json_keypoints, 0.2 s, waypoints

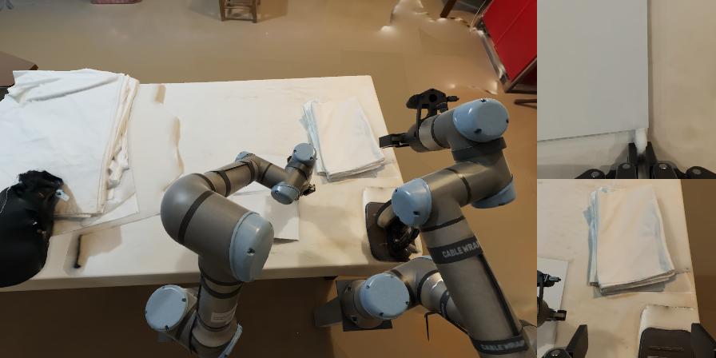R 369 -354 421, 46 1 -89, 1 -100 -1, 88. L 406 -110 20, -1 -1 -100, -6 -100 1, 10. Camera -87 34 1096, 47 -3 -88, -5 -100 1
{"right": {"points": [314.6, -355.2, 527.8, 368.8, -300.1, 421.5, 369.8, -407.7, 420.6]}, "left": {"points": [407.1, -109.0, 140.3, 405.5, -125.2, 20.5, 407.2, -95.0, 20.2]}}

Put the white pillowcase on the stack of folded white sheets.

{"left": {"points": [403.2, -106.2, 179.8, 402.8, -107.7, 59.4, 403.9, -87.8, 60.8]}}
